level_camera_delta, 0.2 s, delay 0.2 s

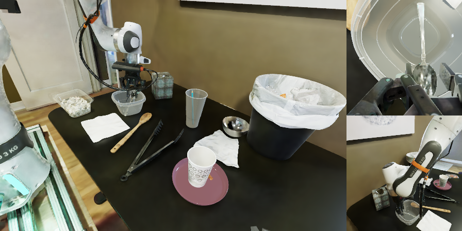R -194 433 839, -4 98 -18, -98 0 21, 46. Camera 501, 4 55 84, 100 -6 0

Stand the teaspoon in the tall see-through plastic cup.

R501501502500500500501
